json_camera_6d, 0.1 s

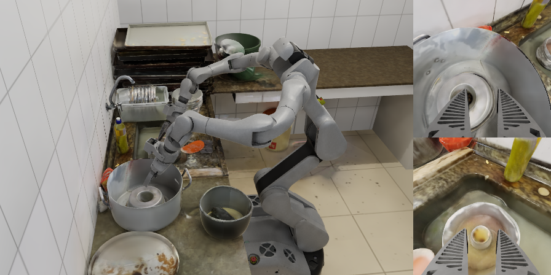R -234 20 2155, -42 90 13, -69 -41 59, 65. L -243 184 1704, -41 60 69, 49 -49 72, 64. Camera 1254, 0 -83 -56
{"right": {"position": [-0.234, 0.020, 2.155], "rotation": [-0.588, -0.159, -0.793, -0.690, -0.413, 0.594], "gripper": 0.065}, "left": {"position": [-0.243, 0.184, 1.704], "rotation": [-0.771, -0.630, 0.088, 0.486, -0.493, 0.722], "gripper": 0.064}}

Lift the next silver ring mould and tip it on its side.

{"right": {"position": [-0.236, 0.037, 2.162], "rotation": [-0.589, -0.160, -0.792, -0.691, -0.408, 0.597], "gripper": 0.064}, "left": {"position": [-0.244, 0.158, 1.688], "rotation": [-0.771, -0.631, 0.087, 0.486, -0.495, 0.720], "gripper": 0.064}}
